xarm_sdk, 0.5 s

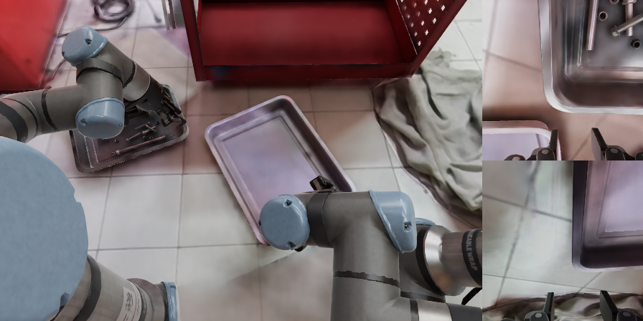R 263 -242 128, 33 -57 -75, 89 45 5, 46. L 511 163 104, 15 -37 -92, 90 43 -3, 35. Camera 57 -6 767, 44 0 -90, 1 -100 1
right.set_servo_cartesian([263.3, -241.7, 127.6, 176.0, 41.2, 114.3])
right.set_gripper_position(450)
left.set_servo_cartesian([511.5, 162.8, 103.6, -178.2, 23.4, 115.9])
left.set_gripper_position(337)

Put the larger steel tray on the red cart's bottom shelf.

right.set_servo_cartesian([219.9, -120.0, 97.3, 175.9, 44.9, 114.0])
right.set_gripper_position(447)
left.set_servo_cartesian([541.6, 41.5, 95.3, -175.4, 45.4, 120.3])
left.set_gripper_position(456)
